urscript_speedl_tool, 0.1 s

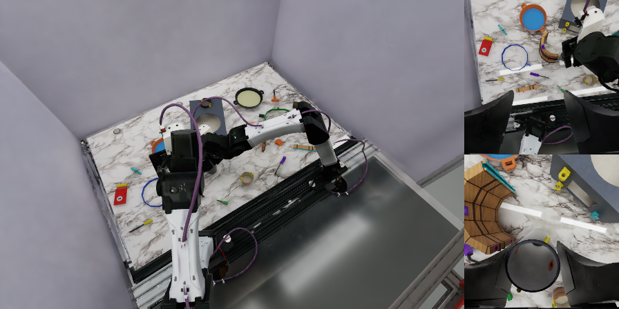R -93 841 516, -53 72 45, 64 -1 77, 64. L -147 612 341, -33 65 68, 90 -1 44, 84. Camera 940, 0 85 53, 100 0 0

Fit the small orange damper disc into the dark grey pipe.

speedl(in_tool([0.000, 0.000, 0.000, 0.00, 0.00, 0.00]), a=5) # right
rq_move(58) # right
speedl(in_tool([0.000, 0.000, 0.000, 0.00, 0.00, 0.00]), a=5) # left
rq_move(0) # left
